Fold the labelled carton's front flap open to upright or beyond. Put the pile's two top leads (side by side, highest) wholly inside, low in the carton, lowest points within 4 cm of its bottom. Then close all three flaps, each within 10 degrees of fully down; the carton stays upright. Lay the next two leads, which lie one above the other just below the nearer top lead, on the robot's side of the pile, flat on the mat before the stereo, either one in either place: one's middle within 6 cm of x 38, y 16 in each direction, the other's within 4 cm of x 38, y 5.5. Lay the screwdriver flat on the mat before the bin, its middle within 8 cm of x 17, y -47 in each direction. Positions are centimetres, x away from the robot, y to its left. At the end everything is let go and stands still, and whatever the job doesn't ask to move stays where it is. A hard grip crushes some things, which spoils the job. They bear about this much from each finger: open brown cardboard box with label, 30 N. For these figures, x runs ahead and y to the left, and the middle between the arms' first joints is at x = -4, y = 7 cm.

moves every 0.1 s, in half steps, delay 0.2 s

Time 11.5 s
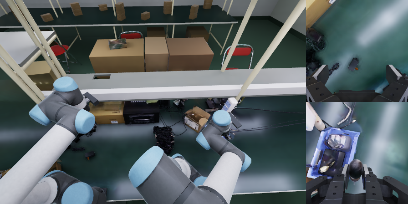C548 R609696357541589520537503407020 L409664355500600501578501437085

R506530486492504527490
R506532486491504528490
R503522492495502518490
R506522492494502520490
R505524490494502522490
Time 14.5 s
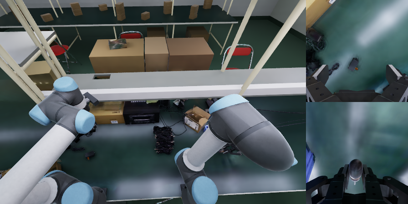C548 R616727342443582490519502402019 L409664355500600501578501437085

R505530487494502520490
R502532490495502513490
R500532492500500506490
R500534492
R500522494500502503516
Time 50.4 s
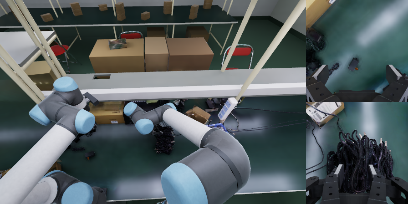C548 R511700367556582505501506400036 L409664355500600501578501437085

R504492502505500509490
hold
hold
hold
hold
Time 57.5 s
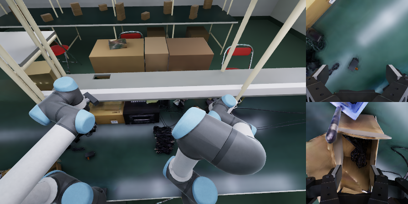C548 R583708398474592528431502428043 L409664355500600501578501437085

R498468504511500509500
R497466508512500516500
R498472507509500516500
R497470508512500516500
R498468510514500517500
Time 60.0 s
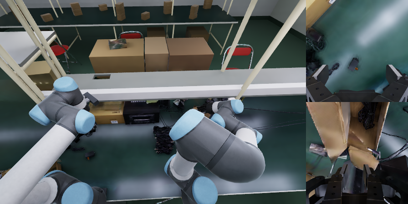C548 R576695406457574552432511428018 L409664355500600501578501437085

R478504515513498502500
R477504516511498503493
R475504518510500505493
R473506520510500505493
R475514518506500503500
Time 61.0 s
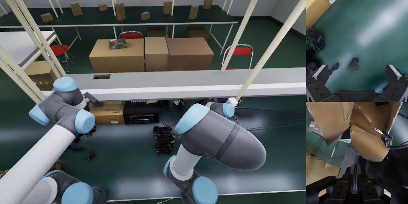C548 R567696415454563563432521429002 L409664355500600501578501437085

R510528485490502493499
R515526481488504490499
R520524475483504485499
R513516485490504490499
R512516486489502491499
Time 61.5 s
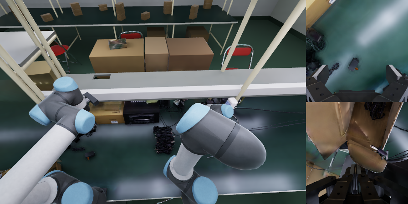C548 R569701413457567560432521429002 L409664355500600501578501437085

R512520486485504490499
R517526481479504487499
R510518488486504491499
R507520490489502494499
R506524492486502494499
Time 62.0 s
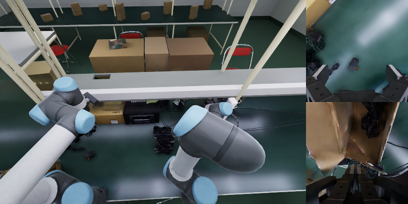C548 R573706409467579552432519429002 L409664355500600501578501437085

R509534492482502492499
R506526494487502495499
R502516496494500497499
R500508497
R499510499
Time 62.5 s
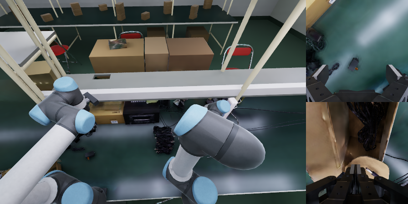C548 R575710407472585545432515429002 L409664355500600501578501437085

R499510499
R499510499
R497508497
R497508497
R499506496
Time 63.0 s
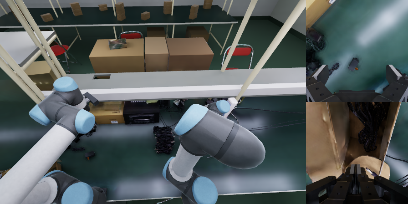C548 R575711407472585545432515428002 L409664355500600501578501437085

R502496493
R505482490499502499499
R506472489
R507472490
R513478485496502493499
R516484479495502489499
R519486474495504486499
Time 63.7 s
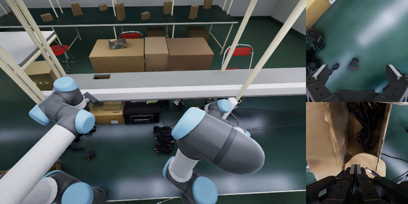C548 R576707405473586544431515429002 L409664355500600501578501437085

R519488474495502486499
R518488472495504486499
R512492481496502490499
R512492481496502490499
R515492478495502489499
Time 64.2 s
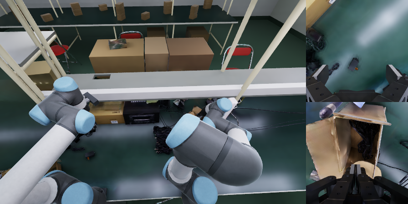C548 R580705400483590541432519430002 L409664355500600501578501437085

R516490471493504487499
R516490471493504487499
R516492471493504487499
R513492473495502489499
R512492472495502489499
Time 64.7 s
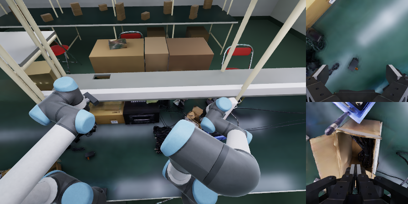C548 R583703395492592538432522430002 L409664355500600501578501437085

R512492472496502487499
R516492471495504486499
R515492472495504486499
R516492471493504487499
R513492473493502487499
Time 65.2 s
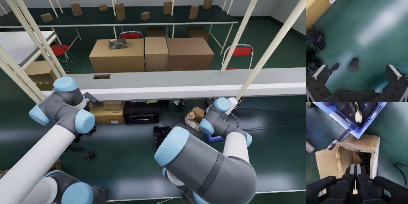C548 R587701388503594534433527431002 L409664355500600501578501437085

R515494475495502489499
R516494474496502490499
R518494472497502491499
R513496479497502494499
R513504482
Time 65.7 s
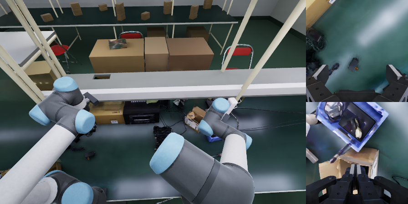C548 R591699382513595529434530431002 L409664355500600501578501437085

R516510479
R520512478
R512518486
R506526494
R499534499
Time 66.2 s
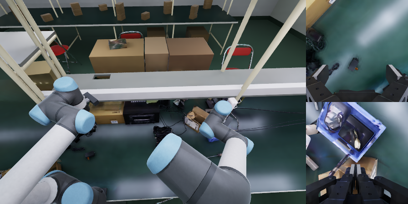C548 R595700378515595528434531431002 L409664355500600501578501437085

R500532500
R490520507
R483508517
R478502518
R481498521
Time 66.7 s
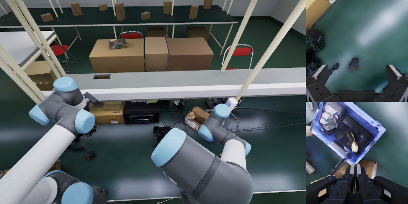C548 R595706378515595528434531432002 L409664355500600501578501437085

R482496522500498503499
R482496525
R484500526501498507499
R484504529501498507499
R485504531503498509499
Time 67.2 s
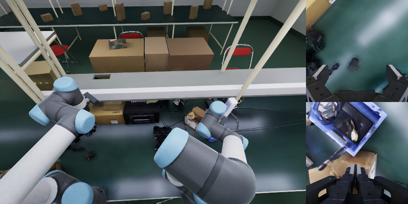C548 R590706383513595528434530431002 L409664355500600501578501437085

R488504522503498506499
R491506522501500507499
R491510525501498510499
R488514531498498513499
R489512524500498511499
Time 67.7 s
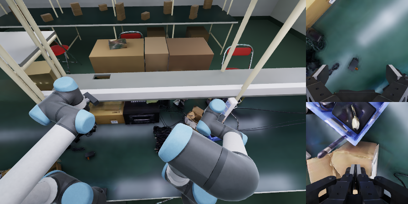C548 R587707388507595530433527431002 L409664355500600501578501437085

R490514521498498510499
R491518520500498508499
R489520524498498510499
R494514517498500507499
R495508510
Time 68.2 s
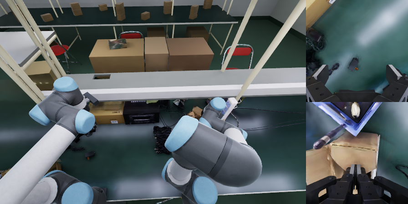C548 R585711394499596529432521429002 L409664355500600501578501437085

R500504503
R499504501
R499506501
R499504501
hold
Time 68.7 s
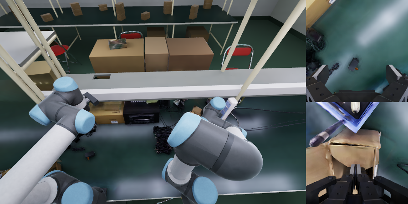C548 R584712395497596528432519429002 L409664355500600501578501437085

hold
hold
R500490500501500501520
R500478500501500501520
R500466500500500500519
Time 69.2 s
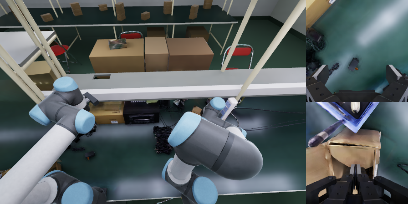C548 R584713395497596528432519429002 L409664355500600501578501437085

R500464500500500500509
R501468501
R501470501501500499521
R501466501501500499521
R501462501500500500520
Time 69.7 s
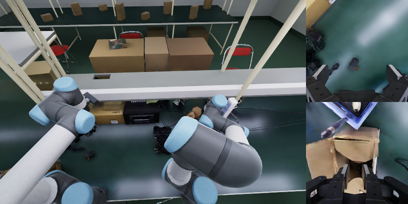C548 R584707395496596528432518429022 L409664355500600501578501437085

R501462501500500500509
R503468503
R501480501
R501490501
R501494501
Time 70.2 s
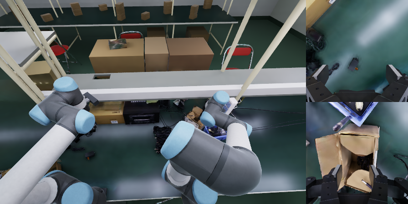C548 R584700395496596528432518429042 L409664355500600501578501437085

R501496501
R501496501
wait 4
R507502510506498500505
R511504520513498499505
R516508529517496500505
R515510527517496500500
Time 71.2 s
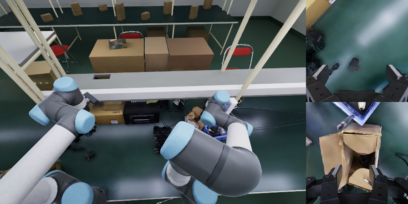C548 R585699396497595531432520429044 L409664355500600501578501437085

R515512527516496502500
R509510519511498500500
R509512519510498502500
R511514520511498500500
R513516526516496502500
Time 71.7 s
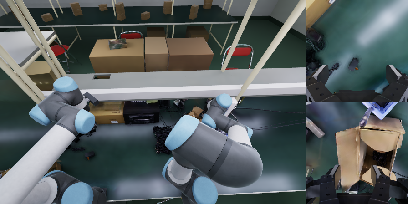C548 R588700403496591542434529431047 L409664355500600501578501437085

R513516526516496502500
R509524516510498502500
R504534504
R500534497
R500534497
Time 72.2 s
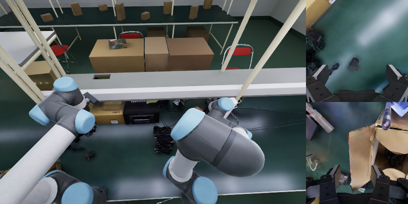C548 R591702408495586551436536433047 L409664355500600501578501437085

R499534499
R499534499
R490518490
R485504481
R481494477494500503500
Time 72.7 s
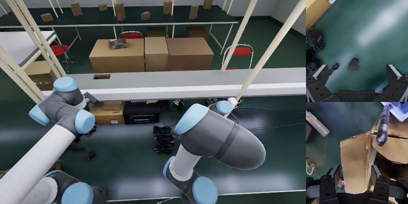C548 R591708408495586551435536433047 L409664355500600501578501437085

R479492478490500507500
R479492478483500514493
R479490478480502516493
R481494480478502518486
R481498480478500518493
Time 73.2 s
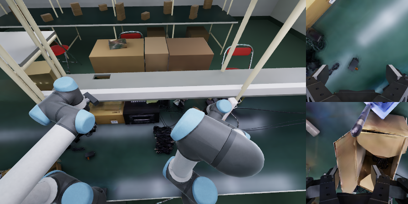C548 R587707403490589544434527430044 L409664355500600501578501437085

R482506481478500518486
R483510483480500516492
R488520487483500514486
R490528490487500512493
R494524494493500507494
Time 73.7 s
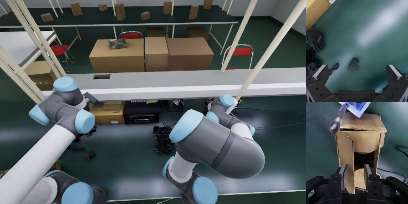C548 R583707399478593529431506428026 L409664355500600501578501437085

R497516497
R500510500
R499510499
R499512499
R499510499
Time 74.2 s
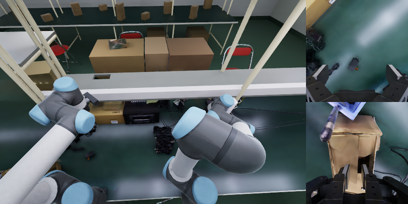C548 R582710398475593525431501428019 L409664355500600501578501437085

R499508499
R497506497
R497506497
R500492497
R501478499
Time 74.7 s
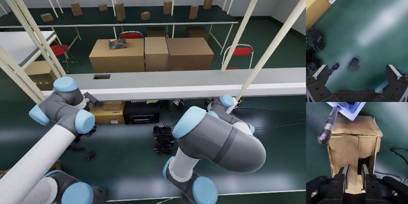C548 R582711398475593525431501428019 L409664355500600501578501437085

R501476499
R503478500
R506478497501500501500
R510470496503500503521
R511466495504500504521
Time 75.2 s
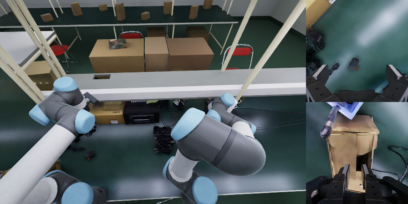C548 R582708397474593525431500428019 L409664355500600501578501437085

R513464493506500503521
R513464493506500503509
R513464493
R511470495503500503500
R507480499
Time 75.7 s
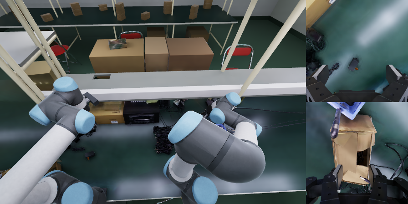C548 R584701396471592527431500428040 L409664355500600501578501437085

R504490502
R501494501
R503496500
R501496501
hold
hold
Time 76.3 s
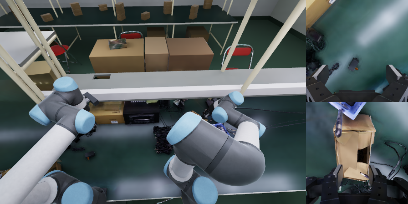C548 R585699395470591528431500428040 L409664355500600501578501437085

hold
R482498495500496497500
R430498478497482489500
R363500451496464479500
R311504414495448469500
R295508383495438463500
R307514358500434459500
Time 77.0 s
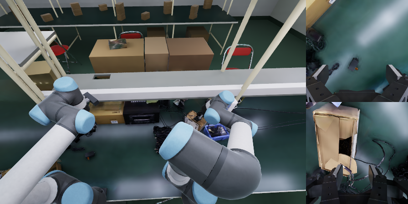C548 R574698392473593524439503421040 L409664355500600501578501437085

R336520347503434459500
R375522354507442463500
R414520380506454472500
R451516422505472482500
R481510466502488493500
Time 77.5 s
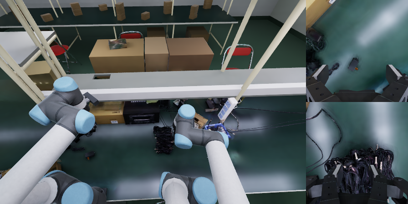C548 R531701359495599516490516402040 L409664355500600501578501437085

R497506491
R501504499
R500504497
R500504497
R500504497
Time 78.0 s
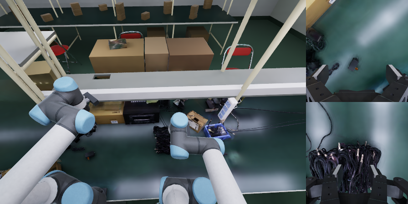C548 R527702352499598518500518402040 L409664355500600501578501437085

hold
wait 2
R511506500499498499468
R521510499496498498468
R530514499494500500469
R531514498494500500483
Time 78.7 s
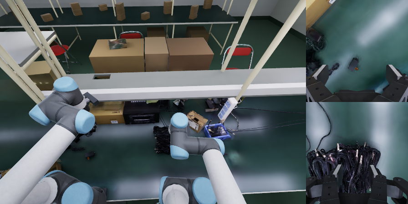C548 R528703352499599517500517401033 L409664355500600501578501437085

R531516498494500500500
R530514499494498500500
R524512499
R521516499494500500493
R520520498494500500493
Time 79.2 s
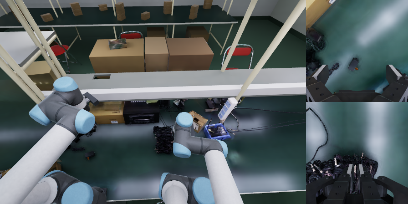C548 R535706352500599513501513401008 L409664355500600501578501437085

R516526499497500500492
R510530499
R503524500
R501524501
R499526501
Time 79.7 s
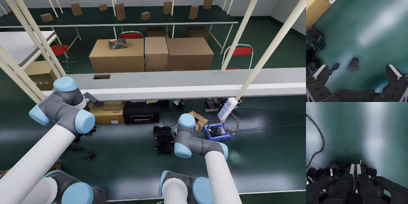C548 R538711351500599511501511401002 L409664355500600501578501437085

R499532499
R489520500
R477510499
R470502501
R470500501
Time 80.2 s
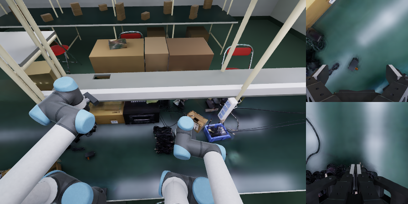C548 R537716351500599511501511401002 L409664355500600501578501437085

R472498502
R472498502
R470498503
R470498503
R470498503
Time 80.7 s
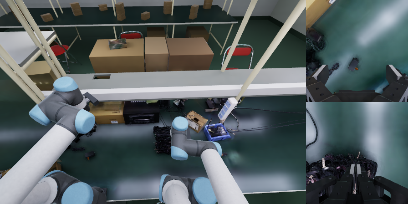C548 R531717351500599511501511401002 L409664355500600501578501437085

R472498505
R484484504
R496472504
R506464503
R504464504
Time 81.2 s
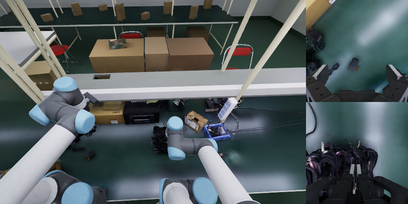C548 R525716351500599511501511401002 L409664355500600501578501437085

R504476504
R501474504500500500540
R501472504500500500540
R501464504500500500540
R501464504500500500533
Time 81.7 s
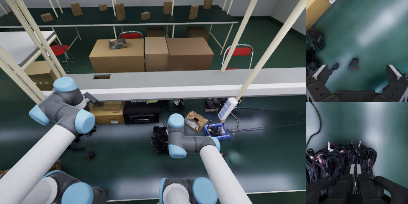C548 R525710351500599510501511401008 L409664355500600501578501437085

R501470501500500500522
R501482501500500500510
R501492501
R501496504
R501496504
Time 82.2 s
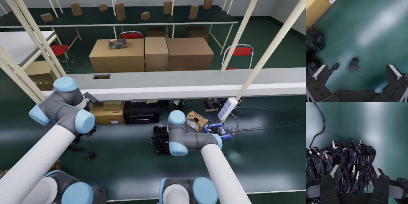C548 R525704351500599510501510401046 L409664355500600501578501437085

R501496504
R501496504
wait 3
R494498500499500499500
R479494504493502493500
R459490509486502485500
R436490514484504477500
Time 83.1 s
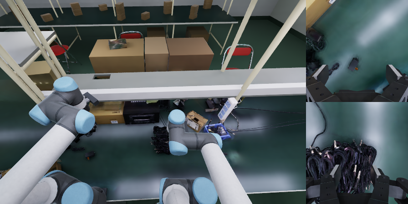C548 R526704351500599510501510401046 L409664355500600501578501437085

R418492515487502471500
R405496513491502467500
R402500510495498469500
R414504505498498472500
R441504501502498482500
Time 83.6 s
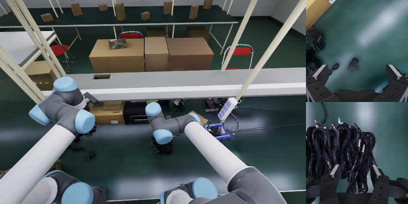C548 R509702355520598500500500400046 L409664355500600501578501437085

R472504499502500490500
R493502498
hold
hold
hold
